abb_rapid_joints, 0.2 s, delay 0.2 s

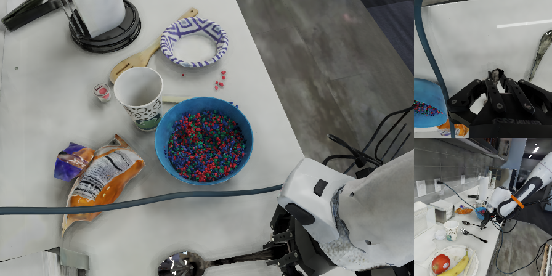R joints 8 8 3 -140 0 166 -1, 547 109 30, 27 6 -96, -19 98 1, 23. Camera 655 169 539, 2 -46 -89, -100 -6 1
MoveAbsJ [7.9,8.2,3.2,-140.4,0.4,165.6,-0.8], vmax, fine, tool0;
g_MoveTo 22.6;

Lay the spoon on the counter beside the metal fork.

MoveAbsJ [7.7,9.8,3.1,-139.7,-0.1,167.1,-1.7], vmax, fine, tool0;
g_MoveTo 41.9;
